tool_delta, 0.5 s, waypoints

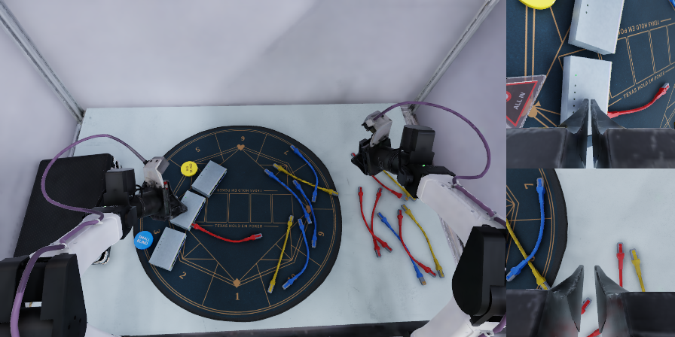R 308 742 434, -43 59 68, 84 0 54, 12. L -178 792 302, 56 65 51, 82 -50 -27, 0. Camera 837, 2 88 47, 100 -2 0

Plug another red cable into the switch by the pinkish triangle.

R478544507499500502501 L472491502505490494500
